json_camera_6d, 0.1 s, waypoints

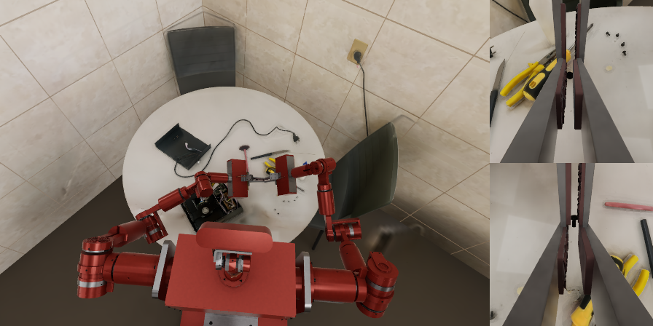R 101 79 1276, -54 20 82, -5 -98 21, 8. L 78 79 1268, 84 8 53, 5 97 -22, 4. Camera 1225, 3 -51 -86
{"right": {"position": [0.101, 0.079, 1.276], "rotation": [-0.842, -0.075, -0.534, -0.048, -0.976, 0.212], "gripper": 0.008}, "left": {"position": [0.078, 0.079, 1.268], "rotation": [0.537, -0.213, -0.817, 0.051, 0.974, -0.220], "gripper": 0.004}}

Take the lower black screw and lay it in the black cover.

{"right": {"position": [0.101, 0.079, 1.276], "rotation": [-0.842, -0.075, -0.534, -0.048, -0.976, 0.214], "gripper": 0.015}, "left": {"position": [0.078, 0.079, 1.268], "rotation": [0.537, -0.216, -0.816, 0.054, 0.974, -0.222], "gripper": 0.000}}
